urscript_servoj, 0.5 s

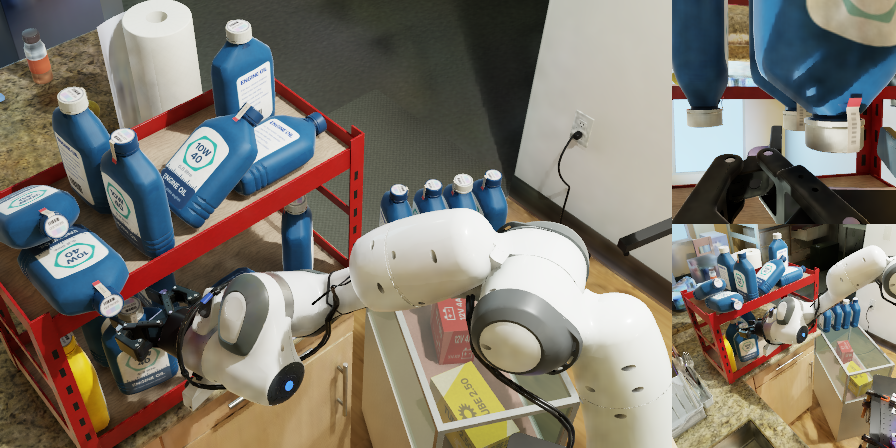R joints -28 27 26 -103 -147 151 142, 805 -84 227, 92 -30 -26, 31 95 1, 71. Camera 198 617 1315, 24 -65 -72, -94 -35 0
servoj([-0.4908, 0.4737, 0.4571, -1.7984, -2.5624, 2.6269, 2.4813])
rq_move(51)

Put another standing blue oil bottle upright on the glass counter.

servoj([-0.4796, 0.5089, 0.4446, -1.7446, -2.5387, 2.6680, 2.4273])
rq_move(52)
